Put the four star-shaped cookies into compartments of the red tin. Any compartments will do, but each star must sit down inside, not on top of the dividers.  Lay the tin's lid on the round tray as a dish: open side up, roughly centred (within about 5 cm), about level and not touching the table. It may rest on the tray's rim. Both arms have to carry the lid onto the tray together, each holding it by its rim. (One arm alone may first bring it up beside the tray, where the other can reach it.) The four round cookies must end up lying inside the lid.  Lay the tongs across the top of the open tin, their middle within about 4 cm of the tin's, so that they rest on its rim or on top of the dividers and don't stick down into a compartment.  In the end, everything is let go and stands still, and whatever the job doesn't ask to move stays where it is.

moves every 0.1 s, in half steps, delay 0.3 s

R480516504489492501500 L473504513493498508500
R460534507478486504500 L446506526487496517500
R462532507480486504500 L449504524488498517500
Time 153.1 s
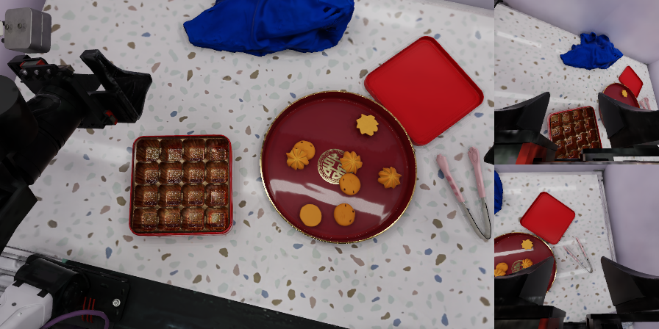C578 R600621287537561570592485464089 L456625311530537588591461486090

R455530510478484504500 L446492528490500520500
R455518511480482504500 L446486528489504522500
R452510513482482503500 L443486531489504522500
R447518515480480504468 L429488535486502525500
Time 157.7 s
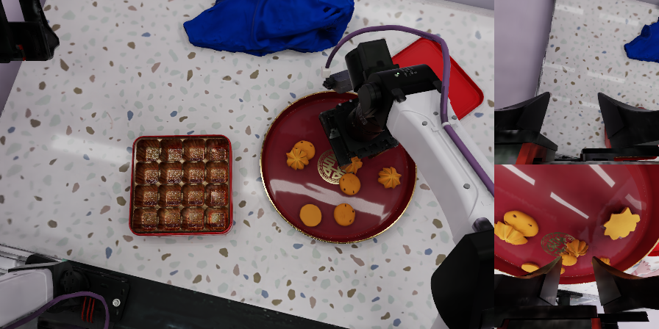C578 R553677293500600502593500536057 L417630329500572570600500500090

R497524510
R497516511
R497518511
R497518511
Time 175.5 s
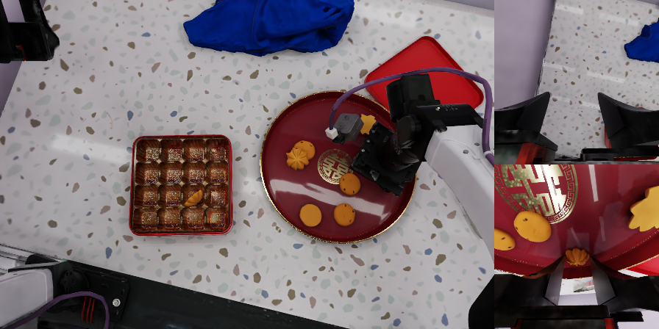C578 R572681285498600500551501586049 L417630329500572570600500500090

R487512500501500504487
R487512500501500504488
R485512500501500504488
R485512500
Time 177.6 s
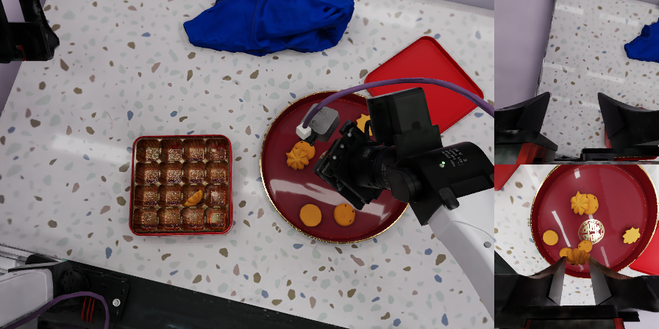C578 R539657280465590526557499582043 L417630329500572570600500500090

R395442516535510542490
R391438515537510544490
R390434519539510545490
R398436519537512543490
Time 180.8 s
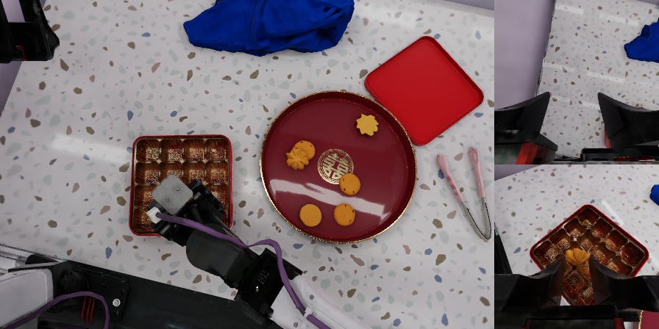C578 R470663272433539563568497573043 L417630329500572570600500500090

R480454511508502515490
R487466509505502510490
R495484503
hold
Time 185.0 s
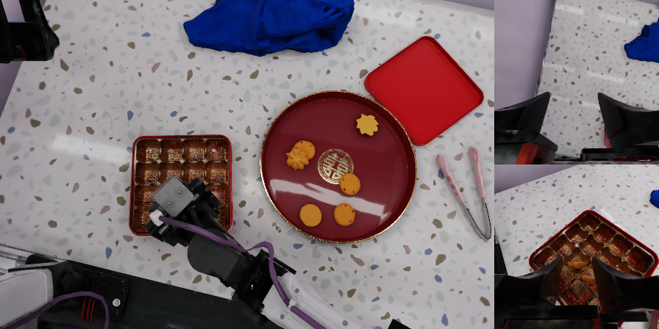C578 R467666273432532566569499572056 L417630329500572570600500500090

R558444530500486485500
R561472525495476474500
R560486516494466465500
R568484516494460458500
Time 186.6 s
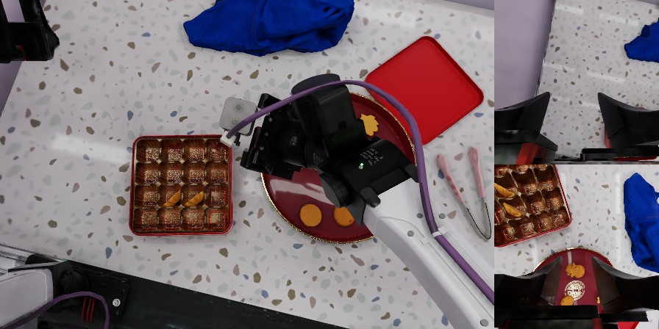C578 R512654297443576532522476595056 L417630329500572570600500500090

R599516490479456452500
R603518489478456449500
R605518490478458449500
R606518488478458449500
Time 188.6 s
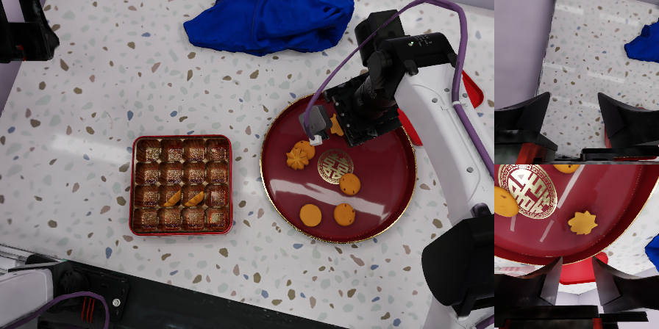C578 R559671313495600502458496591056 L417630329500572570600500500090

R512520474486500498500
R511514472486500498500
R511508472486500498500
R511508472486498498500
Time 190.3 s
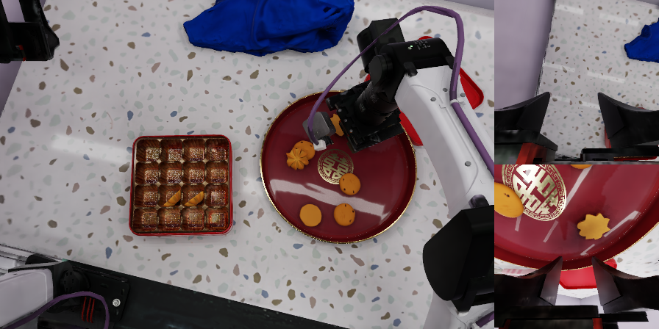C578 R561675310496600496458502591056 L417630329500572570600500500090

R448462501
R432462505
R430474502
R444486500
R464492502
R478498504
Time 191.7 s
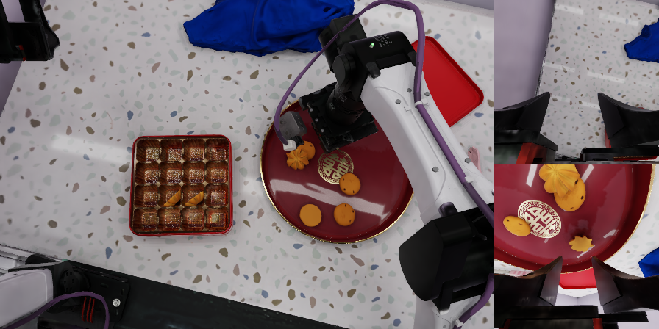C578 R548672309497600495458503591056 L417630329500572570600500500090

R488508511
R489506509
R489506509
R489506509
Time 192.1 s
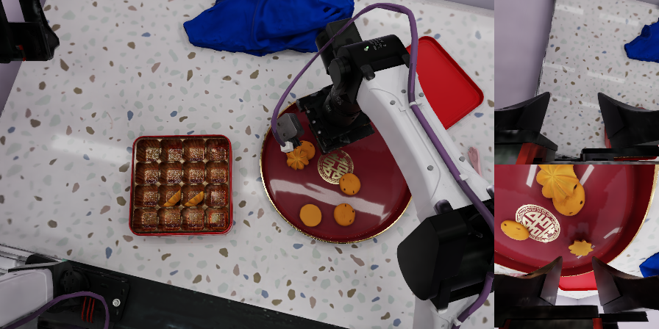C578 R548673309497600495458503591056 L417630329500571570600500500090

R491504508
R494504507
R497502503
hold
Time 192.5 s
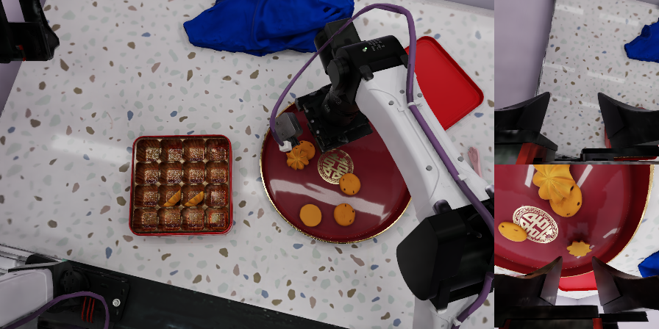C578 R547674310497600497458502591056 L417630329500571570600500500090

hold
hold
hold
R498514499
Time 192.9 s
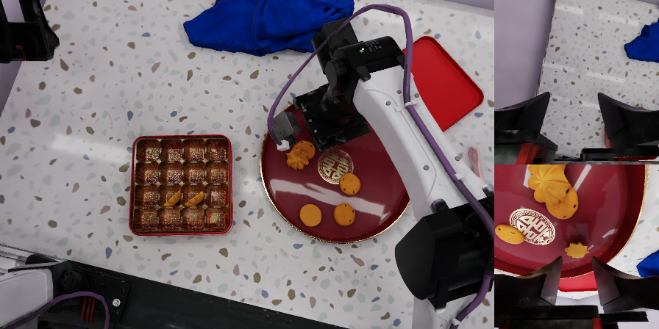C578 R546675310496600497459501591056 L417630329500571570600500500090

R498532499
R499542498
R498542501
R498532506
R498524508
R498516506
R499520502
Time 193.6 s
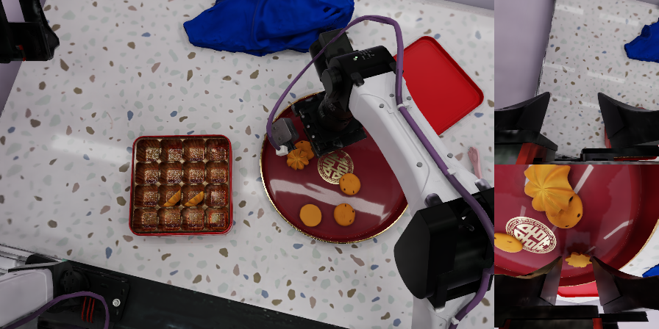C578 R546681309497600496458503591056 L417630329500571570600500500090

R499520502
R499520502
R499520502499498504493
R499520502499498504493
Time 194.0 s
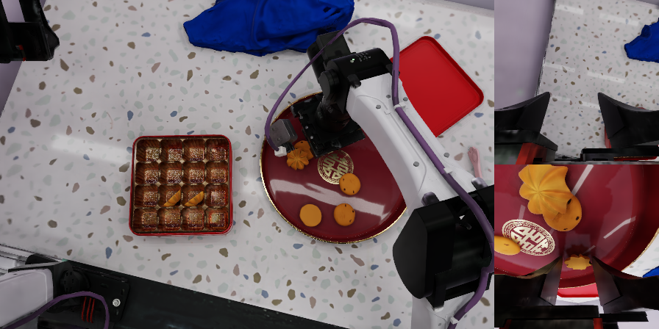C578 R546681309498600497459502591056 L417630329500571570600500500090

R499518502499498504495
R501518496
R501518496
R501518496
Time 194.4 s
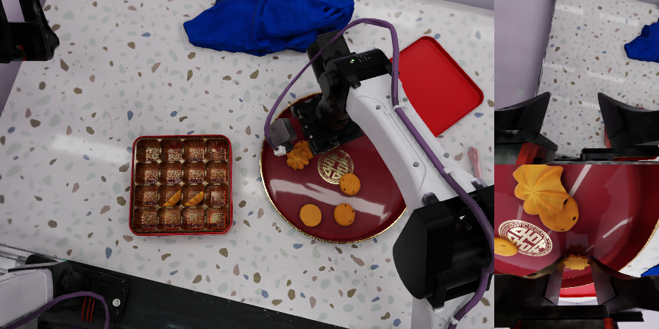C578 R546681310498600498458501591049 L417630329500571570600500500090

R501518496497498503481
R501518496497498503481
R502518494495498503484
R502518494495498503484
R502518494495498503484
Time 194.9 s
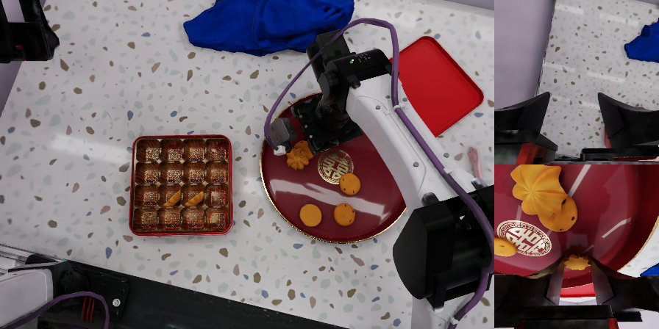C578 R546681310497600498458500591047 L417630329500571570600500500090

R502490494
R502462492
R496436493498506512490
R487410494502512521490
R478402491504520535490
R470390489506526542490
R462382488510530549490
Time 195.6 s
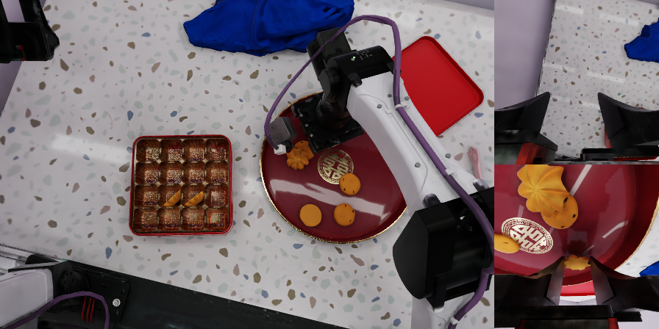C578 R545679310496600497459501591047 L417630329500571570600500500090

R455378489514534552490
R444388483515534555490
R437406479513534554490
R430418483513534554490
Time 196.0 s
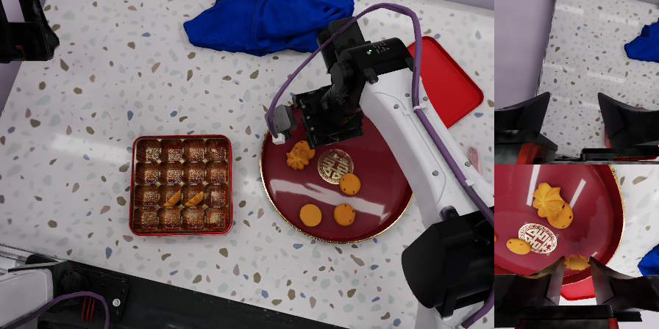C578 R541669308480598500472494596047 L417630329500571570600500500090

R424422490514534557490
R418424494518534558490
R410424494520532558490
R405420496522532559490
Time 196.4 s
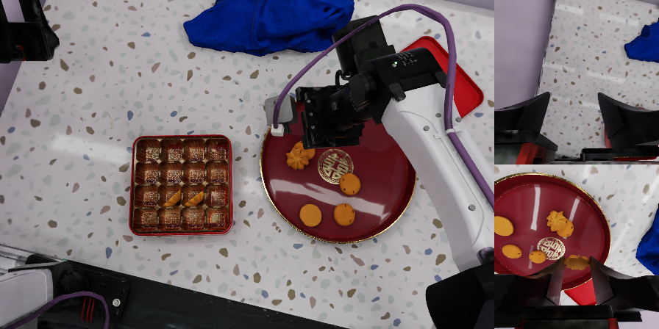C578 R535662303462592507491489599047 L417630329500571570600500500090

R403418502524532559490
R405420505523532561490
R407422505523532561490
R407422505525532562490
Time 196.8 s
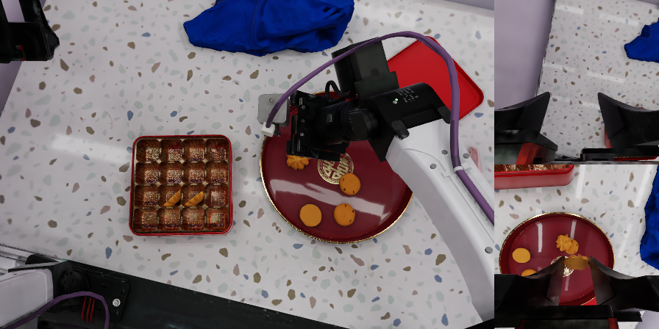C578 R525659298447583518510486598047 L417630329500571570600500500090

R406418507525532562490
R405414509527532562490
R409410512530532561490
R412410513530534561490
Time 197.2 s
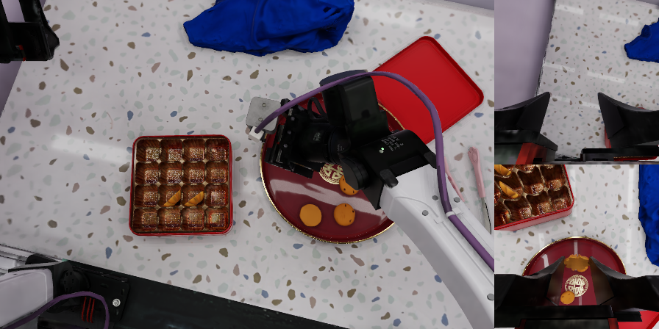C578 R514659293436571530530487595047 L417630329500571570600500500090

R418410515530538561490
R420408518532540562490
R421404518532540562490
R424402517532540562490
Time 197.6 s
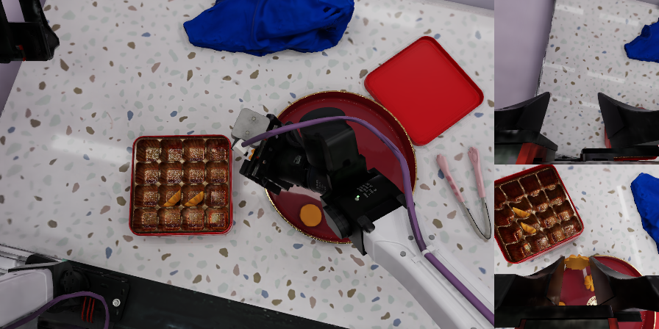C578 R501658289428556542545491589047 L417630329500571570600500500090

R426402517531542564490
R427420514528534554490
R433442513523526542490
R444456512518520530490
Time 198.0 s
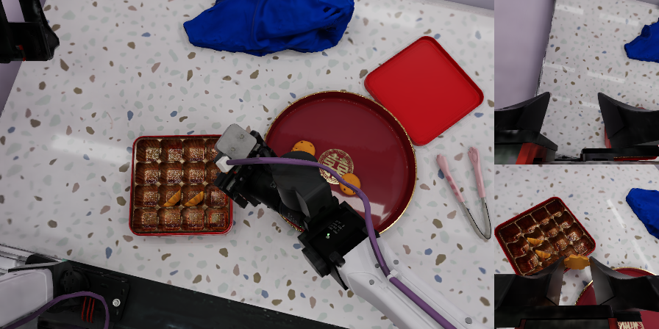C578 R489656286427538556560496580047 L417630329500571570600500500090

R456458514516516524490
R472452517517514520490
R480454519517510520490
R485456523516508517490
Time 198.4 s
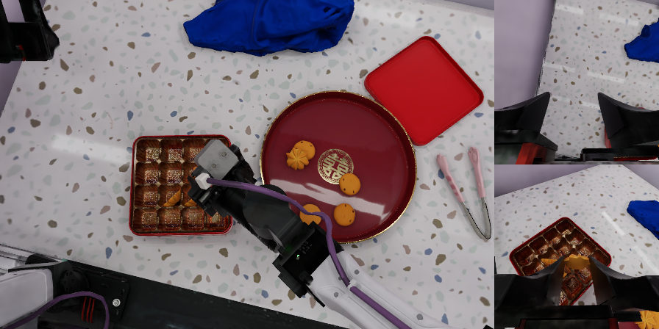C578 R480657284428529563566500575047 L417630329500571570600500500090

R485464521516506517490
R485468516514506515490
R485468514514504515490
R486468512514504515490
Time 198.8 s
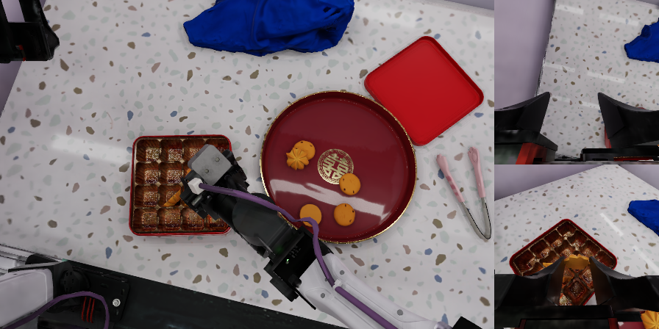C578 R478658284430527566568500573047 L417630329500571570600500500090

R488468513512504514490
R490470514512504514490
R492466512512502514490
R494462513513502512490
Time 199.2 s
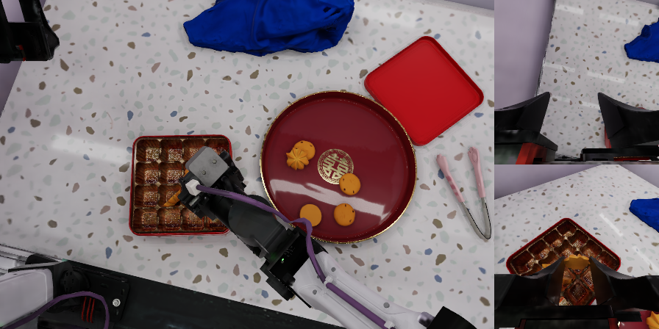C578 R477660284430526566569500573047 L417630329500571570600500500090

R495460511513502512490
R495460511511502512490
R495460511511502512490
R495460511511502512490
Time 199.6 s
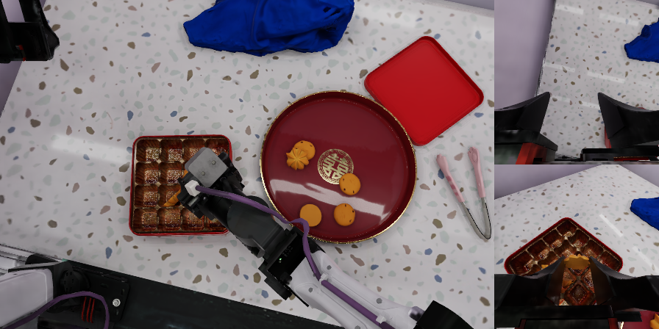C578 R476661284430526566569500573047 L417630329500571570600500500090

R495464509511502512490
R497468510510502509490
R498478506507502506490
R501488504
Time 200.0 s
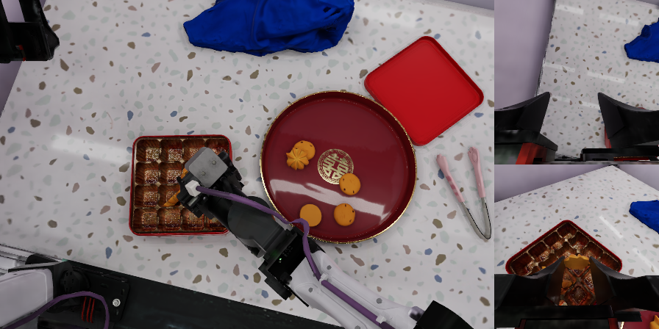C578 R476659285429522567569500573047 L417630329500571570600500500090

R501494502
hold
hold
hold
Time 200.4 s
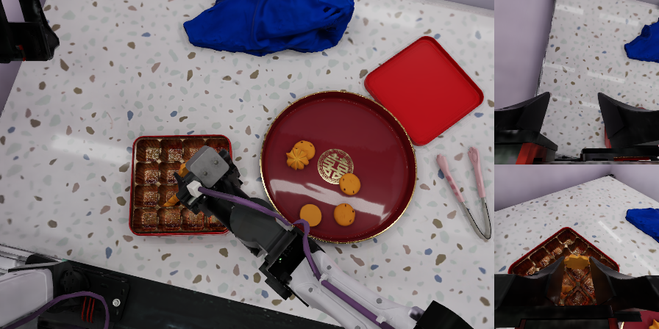C578 R475657286429518568569500572047 L417630329500571570600500500090

R502514501
R501530502
R501544502
R501560502
R504560501
R504546501
R501524502
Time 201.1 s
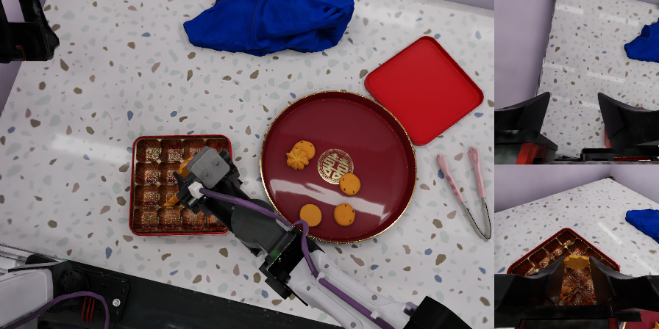C578 R475660286429517568569500572047 L417630329500571570600500500090

R501512502
R501510502
R502512501
R502514501
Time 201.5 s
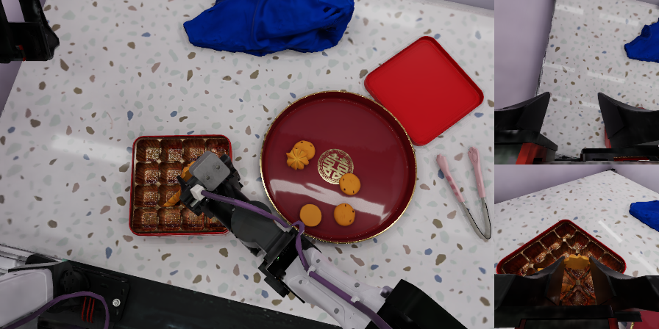C578 R475663286429517568569500572047 L417630329500571570600500500090

R502514501
R504514501497500497514
R504514501499498498514
R504514501499498498513
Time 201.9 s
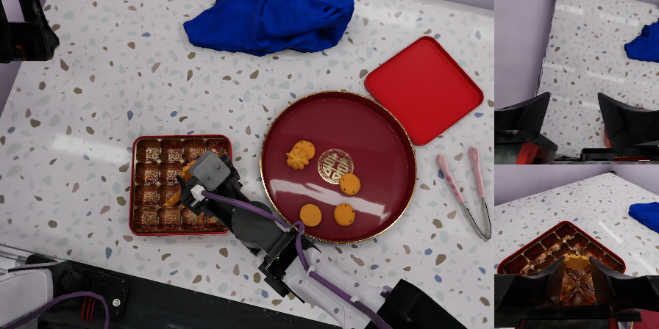C578 R475663286429517568569500572047 L417630329500571570600500500090

R502514501
R501514498
R502514499
R501510498
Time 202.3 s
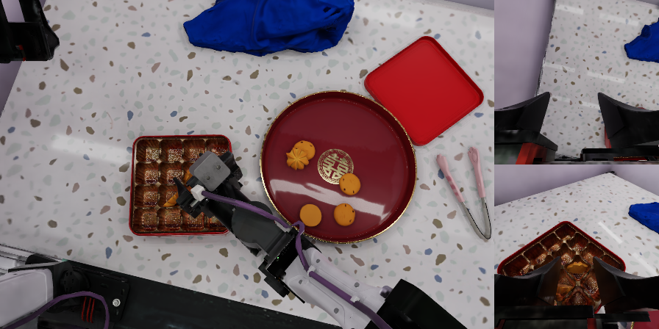C578 R475663286429517568569500572060 L417630329500571570600500500090

R500488500
R498468499
R506442502498500499500
R514416502
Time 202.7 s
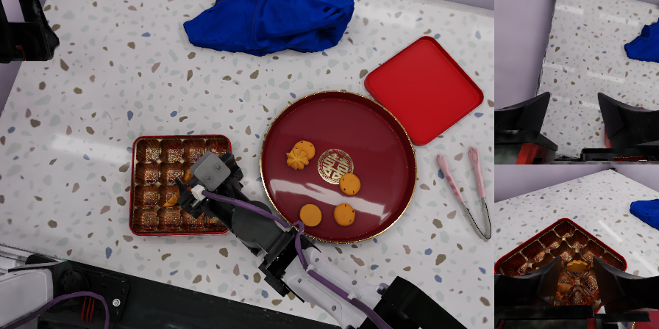C578 R476665286429518568569500572060 L417630329500571570600500500090

R525408507489512501500
R532420512479522502500
R538450513465530500500
R545476516457536497500
